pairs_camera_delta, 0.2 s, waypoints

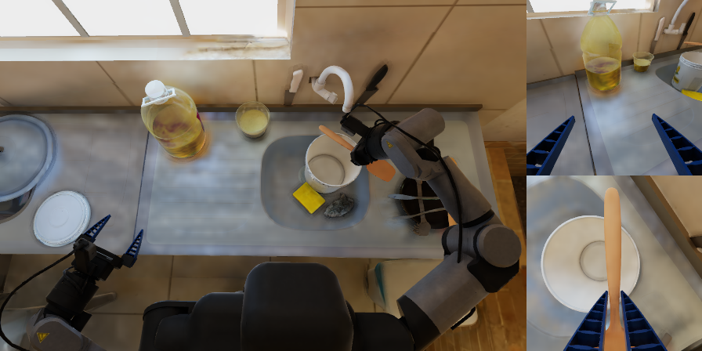R 288 -76 922, -14 4 99, 61 -79 12, 18. L -386 141 824, 38 -77 51, 92 36 -13, 101. Camera 999, -3 -30 -95

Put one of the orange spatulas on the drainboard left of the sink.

R: position x=+2 y=+0 z=+0 rotation rx=-0.1 ry=+0.3 rz=-0.1 grip=-18
